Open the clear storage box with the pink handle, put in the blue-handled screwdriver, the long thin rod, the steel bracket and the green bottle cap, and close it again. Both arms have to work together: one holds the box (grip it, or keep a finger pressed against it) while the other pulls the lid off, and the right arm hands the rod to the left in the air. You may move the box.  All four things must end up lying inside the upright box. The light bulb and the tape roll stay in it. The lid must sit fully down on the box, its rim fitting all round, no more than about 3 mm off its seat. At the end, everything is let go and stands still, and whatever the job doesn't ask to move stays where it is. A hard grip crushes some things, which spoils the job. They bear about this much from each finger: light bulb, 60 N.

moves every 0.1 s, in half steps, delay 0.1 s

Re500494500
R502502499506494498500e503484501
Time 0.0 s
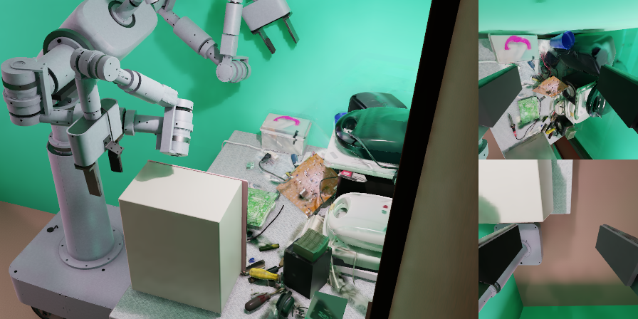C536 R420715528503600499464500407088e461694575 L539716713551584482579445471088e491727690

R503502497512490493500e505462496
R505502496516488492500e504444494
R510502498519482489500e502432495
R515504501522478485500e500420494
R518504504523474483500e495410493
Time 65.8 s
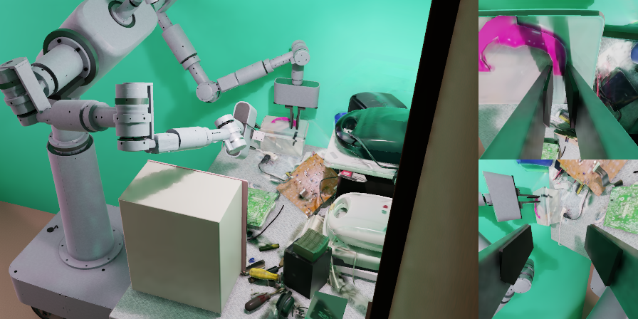C536 R510755634527564572478576440060e442672511 L550794708501600500597499476013e472752699

hold
L501498502
L503496501
L502498499500500500514
L502498499500500500512
L500490500
L500482500
L494458489500500500515
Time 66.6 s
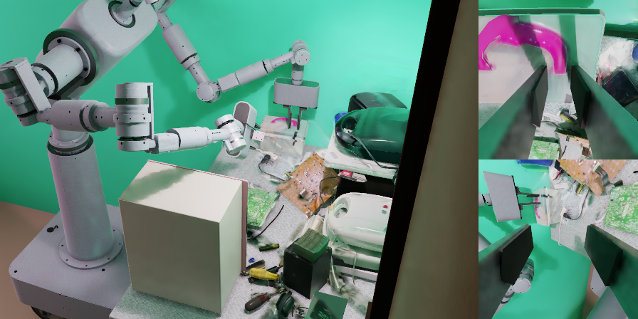C536 R510755634527564572478576440060e442672511 L550794708500600500597500476025e472751699

L487434481500500500515
L483422472e515484488
L478418465e515482488
L487440477
L494462485
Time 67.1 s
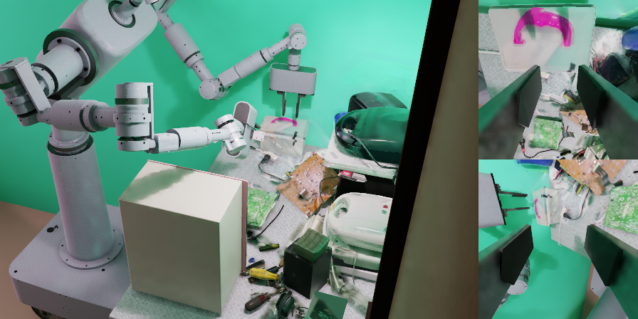C536 R510755634527564572478576440060e442672511 L545776703500600500597500476040e475747696

L497482493
hold
hold
hold
hold
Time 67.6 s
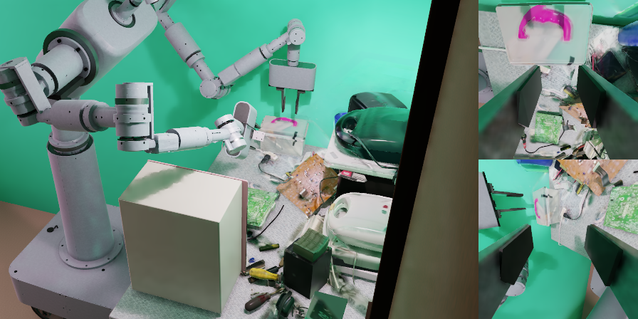C536 R510755634527564572478576440060e442672511 L545772701500600500597500476040e476746694

hold
hold
hold
hold
hold
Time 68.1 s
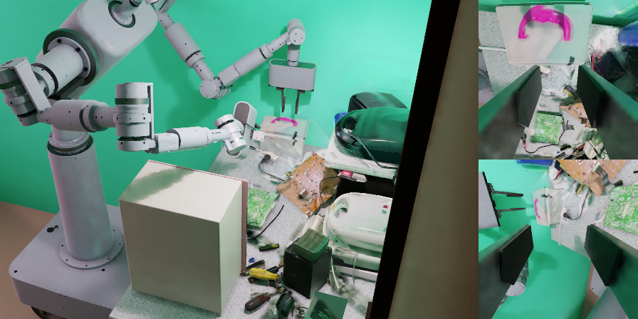C536 R510755634527564572478576440060e442672511 L545772701500600500597500476040e476746694

hold
hold
hold
hold
hold
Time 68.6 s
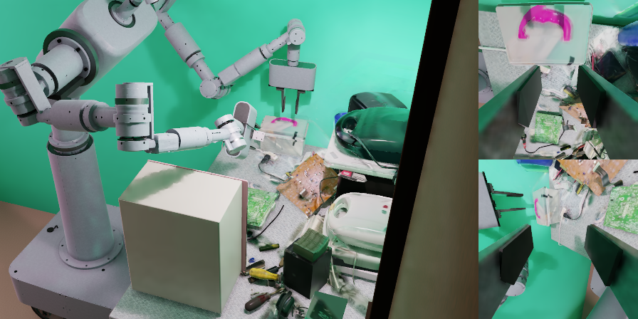C536 R510755634527564572478576440060e442672511 L545772701500600500597500476040e476746694

done
